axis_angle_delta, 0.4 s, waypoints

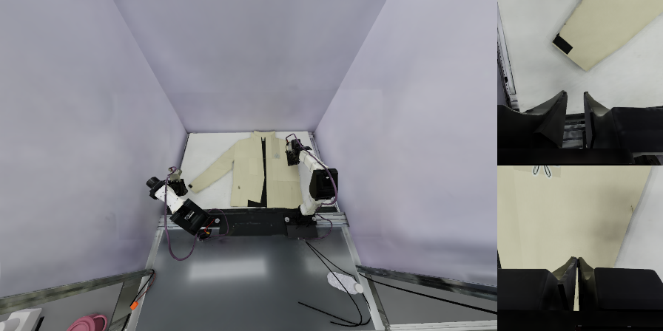R 369 -279 96, 40 3 -92, 8 -100 1, 0. L 172 429 114, 57 -11 -81, 0 -99 13, 22. Camera -153 16 959, 51 0 -86, -1 -100 -1

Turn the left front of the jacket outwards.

right position: 0.0 0.0 0.2; rotation: 0.04 -1.00 0.04 0.4
left position: 0.0 -0.4 -0.3; rotation: -0.93 0.19 0.33 1.1; gripper: 2.2
